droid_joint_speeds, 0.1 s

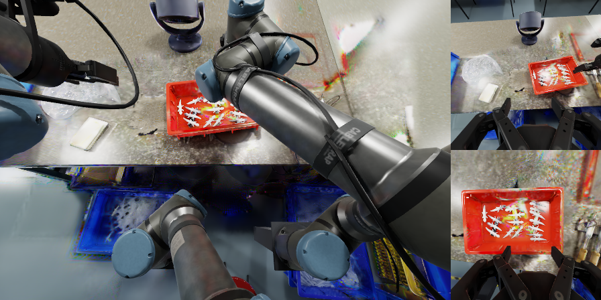R joints -53 -99 -98 -68 90 30, 535 -18 215, 10 4 -99, 13 -99 -3, 88. L joints -46 -54 -109 -85 71 42, 381 306 428, 50 -1 -86, -3 -100 -1, 88. Camera 80 6 753, 37 1 -93, 1 -100 0

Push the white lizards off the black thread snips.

[0.22, -0.51, 0.18, 0.08, 0.07, 0.15, 0.00, 0.00, 0.00, 0.00, 0.00, 0.00, 0.00, 0.00]
